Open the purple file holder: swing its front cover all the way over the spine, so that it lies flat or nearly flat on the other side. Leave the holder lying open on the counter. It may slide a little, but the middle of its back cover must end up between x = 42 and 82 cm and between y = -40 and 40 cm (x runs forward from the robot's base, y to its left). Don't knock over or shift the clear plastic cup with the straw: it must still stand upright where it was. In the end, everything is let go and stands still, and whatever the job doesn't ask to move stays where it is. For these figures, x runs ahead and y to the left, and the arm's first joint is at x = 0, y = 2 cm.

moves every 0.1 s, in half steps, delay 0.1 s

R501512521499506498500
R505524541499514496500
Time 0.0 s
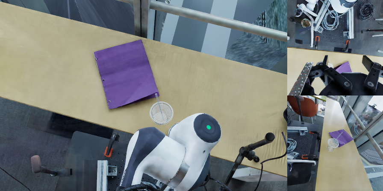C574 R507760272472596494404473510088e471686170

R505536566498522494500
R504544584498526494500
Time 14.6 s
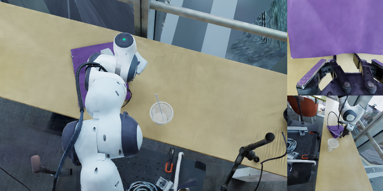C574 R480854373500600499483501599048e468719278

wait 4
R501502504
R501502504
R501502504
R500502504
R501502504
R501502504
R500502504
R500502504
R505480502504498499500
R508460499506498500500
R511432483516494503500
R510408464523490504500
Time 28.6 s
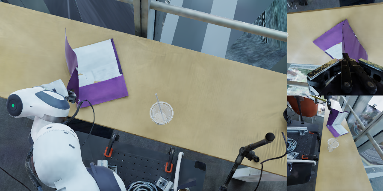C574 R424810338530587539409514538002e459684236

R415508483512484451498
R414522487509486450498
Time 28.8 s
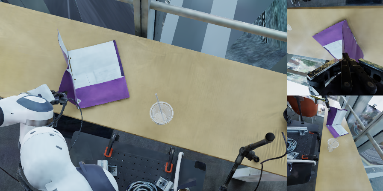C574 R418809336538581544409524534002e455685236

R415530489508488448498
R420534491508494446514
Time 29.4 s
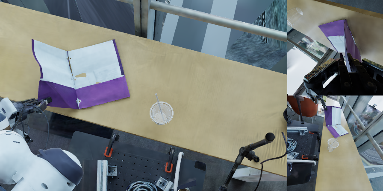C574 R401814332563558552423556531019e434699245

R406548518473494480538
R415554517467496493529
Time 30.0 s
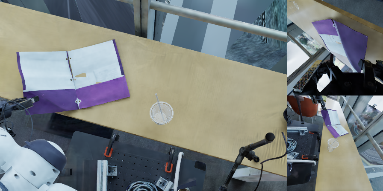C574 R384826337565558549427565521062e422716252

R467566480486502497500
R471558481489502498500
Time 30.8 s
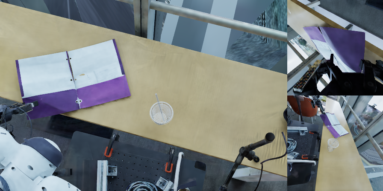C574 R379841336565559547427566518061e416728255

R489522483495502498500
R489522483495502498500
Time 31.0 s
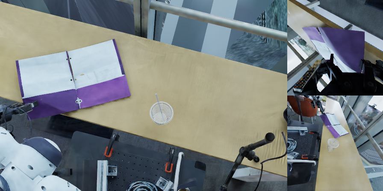C574 R378843336565560547427566518061e416730255

R489522481
R489518483
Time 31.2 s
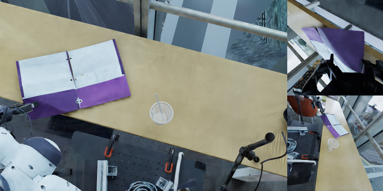C574 R378844336565560547427566518061e415731256

R491512482
R494506483
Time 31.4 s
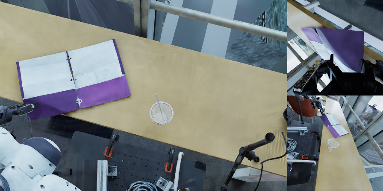C574 R378845336565560546427566518061e415732256

R494502483
R494500483
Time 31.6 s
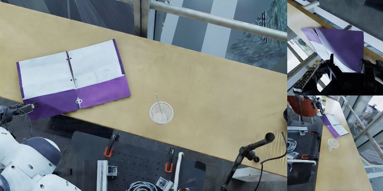C574 R377846336565560546427566518061e415732256

R494500483
R494500485
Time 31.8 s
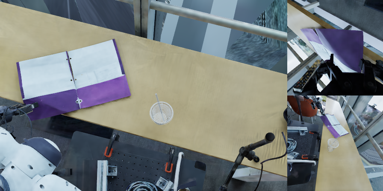C574 R377846335566560546427566518061e414732255

R498500488
R500500496
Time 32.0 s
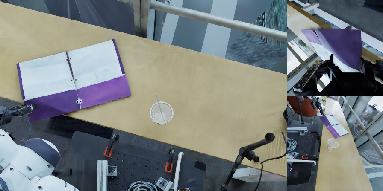C574 R376846334566560546427566519061e414733255

hold
R503500503
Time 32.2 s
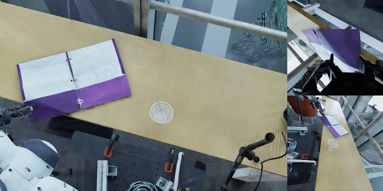C574 R376846333566560545427566518061e413733254

R492498495
R479498484
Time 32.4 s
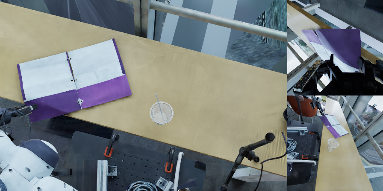C574 R376846333566560545428567518061e413733254

R462490473
R448482464
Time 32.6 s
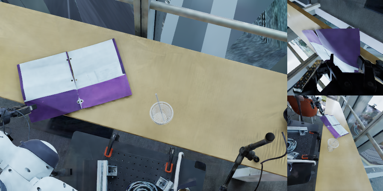C574 R375846333566560545428567518061e413733254

R445462461498500501517
R446444465498500501517
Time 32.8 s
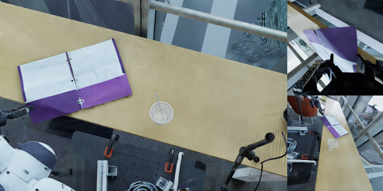C574 R372844330567560545428567518063e411734252

R458424473499500503523
R470406481499500503514
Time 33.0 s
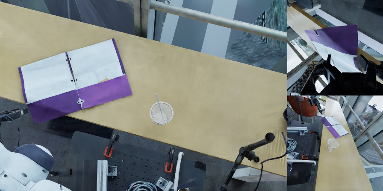C574 R368840327567559545428567517077e410733250

R484398487499500503507
R491398488
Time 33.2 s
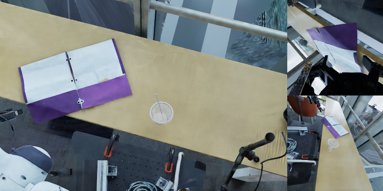C574 R365835326567560545428567517087e410731249

R500426489
R505458490
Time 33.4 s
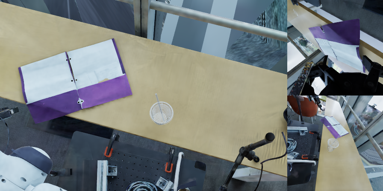C574 R363827326566560545428567518087e411728248

R509482490
R511494489
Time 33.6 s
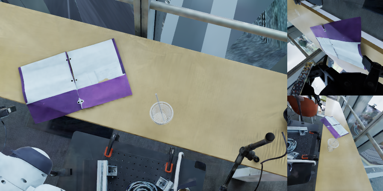C574 R363824326566560545427567518087e411727248

R511496489
R511496489
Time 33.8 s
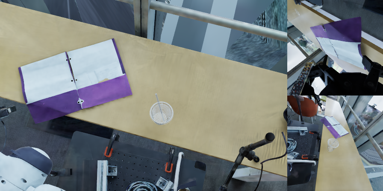C574 R363824326566560544428567517087e411727247

R510494492
R507492495
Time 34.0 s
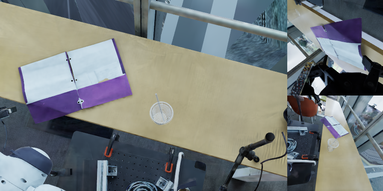C574 R364825326567560544428567517087e411726247

R504492499
R503496501
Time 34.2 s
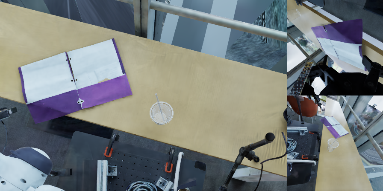C574 R364824325567560544428568517087e412725247

hold
R500504504
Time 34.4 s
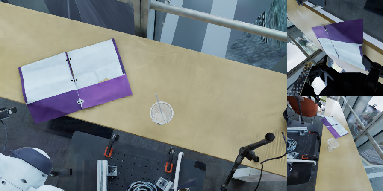C574 R365823325567560544428567516087e412724247

R498506505
R495506504
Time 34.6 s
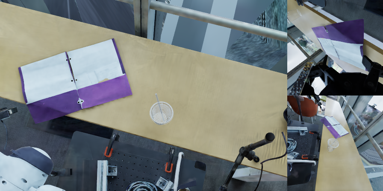C574 R365823325567560544428567517087e413724247

R495504504
R495502504
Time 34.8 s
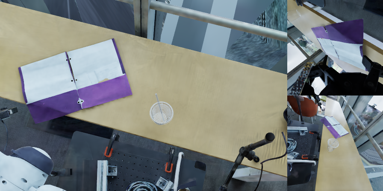C574 R365823325566561544428567517087e413724247

R495500504
R497500503
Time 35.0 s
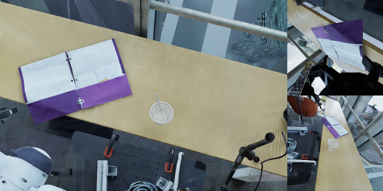C574 R365824325566561544427566517087e413724247

R497500503
R497500503
hold
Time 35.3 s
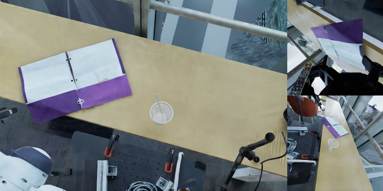C574 R365823325566561544427566517087e413724247

hold
hold
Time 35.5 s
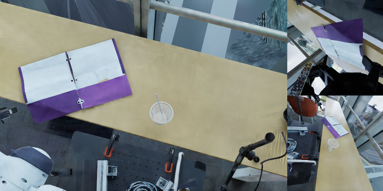C574 R364823325566561545427567517087e413724247

hold
hold
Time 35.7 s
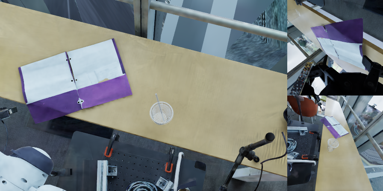C574 R364823325566561545427567517087e413724247

hold
hold
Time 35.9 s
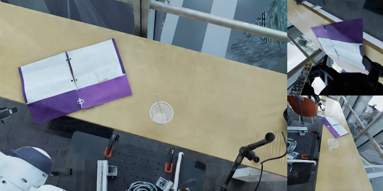C574 R364823325566561545427567517087e413724247

hold
hold
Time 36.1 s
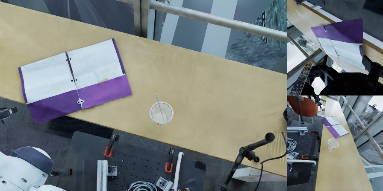C574 R365823325566561545427567517087e413724247

done
